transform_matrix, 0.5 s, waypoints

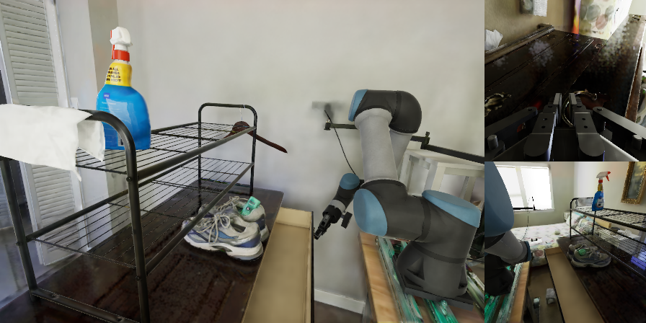R 292 -298 -121, 39 81 -44, -4 49 87, 10. Camera 308 691 447, 33 -91 -26, -94 -35 5
matrix: -0.922 -0.036 0.385 0.292 0.319 0.493 0.810 -0.298 -0.219 0.869 -0.443 -0.121; gripper: 0.010

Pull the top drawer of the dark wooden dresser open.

matrix: -0.922 -0.036 0.386 0.265 0.319 0.495 0.808 -0.300 -0.220 0.868 -0.445 -0.118; gripper: 0.000
